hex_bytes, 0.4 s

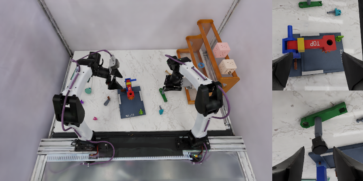R 190 849 515, -1 100 0, -16 0 -99, 49. L -98 732 485, 91 41 0, 7 -15 -99, 85. Camera 953, -1 87 50, 100 1 0

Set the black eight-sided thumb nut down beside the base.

80E7F5802800800800714800800800800800800009
